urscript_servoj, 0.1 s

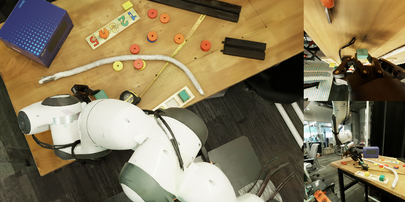R joints 11 32 22 -113 -57 114 146, 531 173 27, 16 -60 -78, 97 24 2, 39. Camera 178 119 1277, 21 -9 -97, -39 -92 0
servoj([0.1942, 0.5618, 0.3886, -1.9758, -0.9864, 1.9910, 2.5432])
rq_move(133)

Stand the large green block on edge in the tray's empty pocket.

servoj([0.0355, 0.3620, 0.4462, -2.1271, -0.8043, 2.1658, 2.3451])
rq_move(255)
